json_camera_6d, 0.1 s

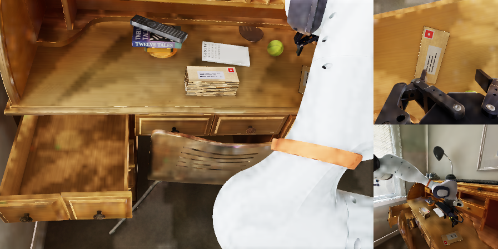R 408 -223 1046, -11 63 77, -99 -13 -3, 88. Camera 713, 11 -64 -76
{"arm": {"position": [0.408, -0.223, 1.046], "rotation": [-0.085, 0.762, -0.642, -0.990, -0.135, -0.029], "gripper": 0.088}}

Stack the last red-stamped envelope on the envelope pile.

{"arm": {"position": [0.427, -0.226, 1.050], "rotation": [-0.179, 0.746, -0.642, -0.977, -0.211, 0.027], "gripper": 0.088}}
